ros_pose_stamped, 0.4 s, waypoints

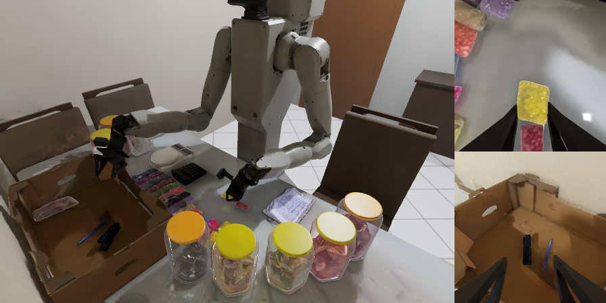R 766 -152 238, 73 47 -50, 54 -84 0, 58. L 400 139 47, 11 -48 -87, -95 -31 5, 37. Camera 1000 658 828, -62 -55 -57, -67 75 0
right_pose: {position: {x: 0.7663, y: -0.1521, z: 0.2384}, orientation: {x: -0.832, y: -0.243, z: -0.479, w: 0.142}}
right_gripper: {position: 0.0583}
left_pose: {position: {x: 0.4003, y: 0.1386, z: 0.0468}, orientation: {x: 0.786, y: -0.563, z: 0.191, w: 0.169}}
left_gripper: {position: 0.0375}

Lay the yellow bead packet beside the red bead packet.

right_pose: {position: {x: 0.7663, y: -0.1522, z: 0.2384}, orientation: {x: -0.831, y: -0.243, z: -0.479, w: 0.143}}
right_gripper: {position: 0.0593}
left_pose: {position: {x: 0.3989, y: 0.1388, z: 0.0294}, orientation: {x: 0.780, y: -0.575, z: 0.193, w: 0.156}}
left_gripper: {position: 0.0197}
